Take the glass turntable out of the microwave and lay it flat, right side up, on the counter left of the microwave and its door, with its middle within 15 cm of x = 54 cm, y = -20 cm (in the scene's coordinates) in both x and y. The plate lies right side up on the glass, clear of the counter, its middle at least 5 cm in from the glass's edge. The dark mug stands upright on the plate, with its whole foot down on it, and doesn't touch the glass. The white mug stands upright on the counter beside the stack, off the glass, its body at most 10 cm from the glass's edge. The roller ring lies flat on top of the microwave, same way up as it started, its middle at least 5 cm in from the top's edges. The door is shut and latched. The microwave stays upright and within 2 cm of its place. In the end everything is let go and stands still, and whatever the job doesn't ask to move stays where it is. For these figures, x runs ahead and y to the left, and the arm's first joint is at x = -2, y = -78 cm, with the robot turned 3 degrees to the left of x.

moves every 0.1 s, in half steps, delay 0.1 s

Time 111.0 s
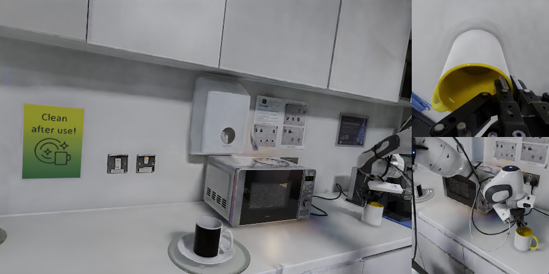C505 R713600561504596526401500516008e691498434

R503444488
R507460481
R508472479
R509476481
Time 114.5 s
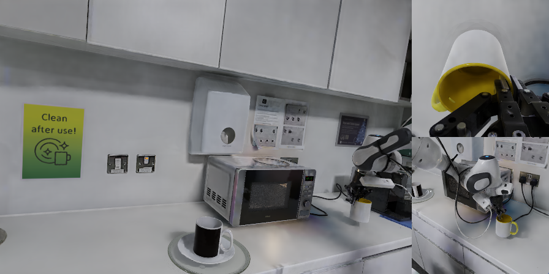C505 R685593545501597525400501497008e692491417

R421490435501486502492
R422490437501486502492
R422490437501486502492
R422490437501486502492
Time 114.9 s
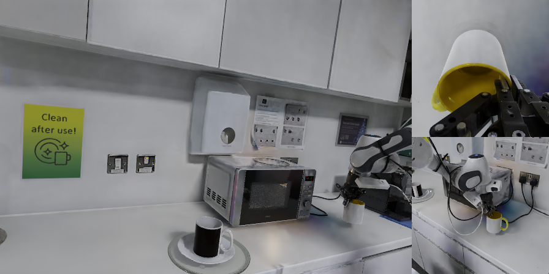C505 R673594536498597525401501489008e693489411

R422490437501486502492
R423492439501486502492
R423492439501486502492
R424492441501486502492
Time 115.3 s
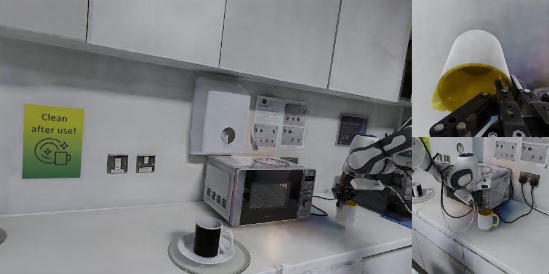C505 R660594528496597524402501480008e694488407

R424492441503486501492
R424490441503486501492
R424490441501486502492
R424490441501486502492
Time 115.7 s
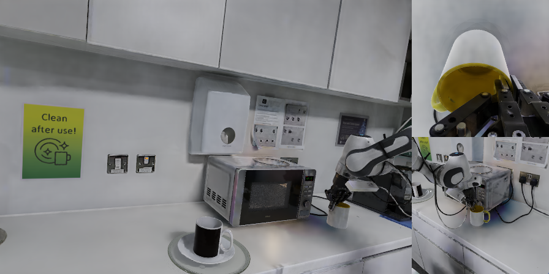C505 R647594520494597524404501472008e694488403

R425490442501486502492
R425492442501486502492
R424492445501486502492
R424492445501486502492
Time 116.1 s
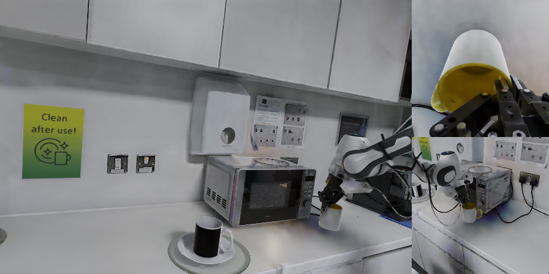C505 R636594513492597524407501464008e694488401

R424492445501488502492
R424492445501488502492
R424492445501488502492
R424492445500486500492
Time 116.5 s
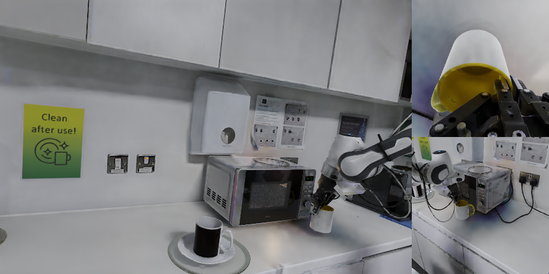C505 R622594504489597523410501456008e693488400

R424492445498486501492
R423492448498486501492
R421492449498488501492
R418492452498488501492
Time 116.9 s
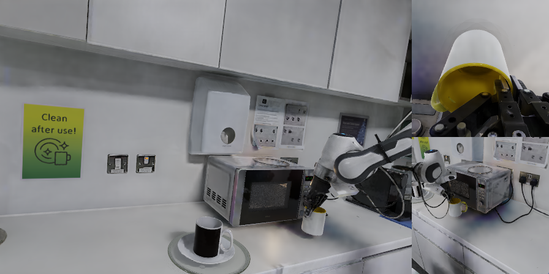C505 R611594495487597523415501448008e692488399

R414494454498488501492
R412494457498488501492
R410496458496488502492
R408498459496488502492
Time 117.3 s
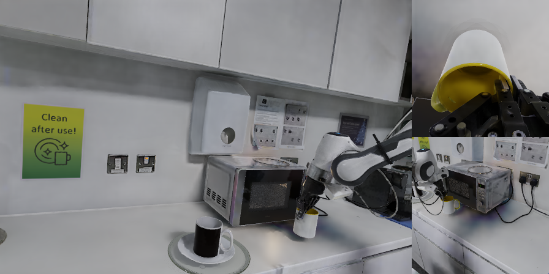C505 R599594487485596522419501441008e690488398

R406498460496488502492
R405500458496488502492
R404500459496488500492
R404500459496488500492
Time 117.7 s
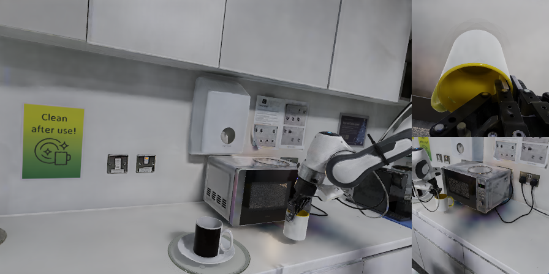C505 R587594479483596521424501435008e687488400

R404500459496488500492
R405500458496486500492
R405500458496486500492
R412500462496488497492
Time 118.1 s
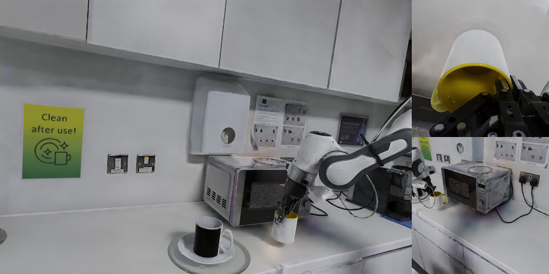C505 R575594471481596520430501428008e682489402

R432500472496492497492
R444508480496496497492
R457516487496498497492
R460518490496498497492
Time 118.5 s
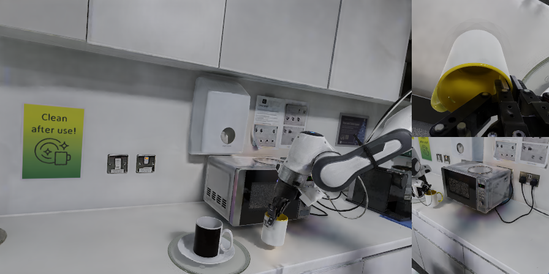C505 R565595465479596518435500424008e677490404

R466516494
R471518498
R477518502
R480518505
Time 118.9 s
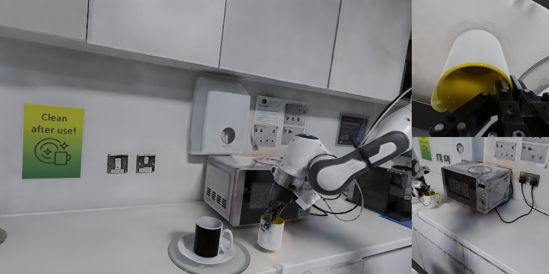C505 R562598463480596517436500423008e674491405

R485514505
R485514505
R487514506
R487516506
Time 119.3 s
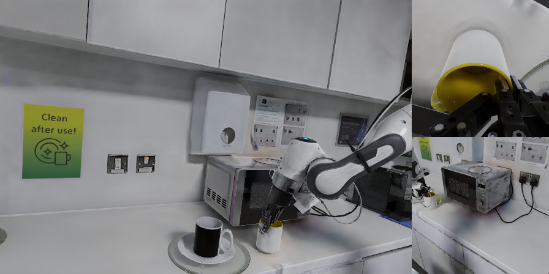C505 R561601463480596517436500423008e673492406

R489512505
R491506504
R491502504
R493502503
